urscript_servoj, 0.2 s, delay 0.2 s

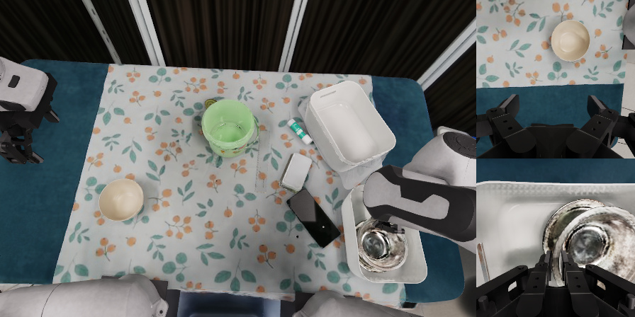R joints -10 -12 -14 -169 -13 145 30, 250 -364 73, -21 1 -98, -98 -5 21, 11. L joints 10 -36 14 -151 10 113 62, 311 402 288, -5 1 -100, -100 1 5, 85. Camera 80 7 838, 37 1 -93, 8 -100 2
servoj([-0.1742, -0.2138, -0.2468, -2.9504, -0.2231, 2.5314, 0.5211]) # right
rq_move(221) # right
servoj([0.1797, -0.6233, 0.2366, -2.6367, 0.1753, 1.9770, 1.0892]) # left
rq_move(0) # left

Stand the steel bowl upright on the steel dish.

servoj([-0.1826, -0.1674, -0.2460, -2.9508, -0.2504, 2.5948, 0.5261]) # right
rq_move(254) # right
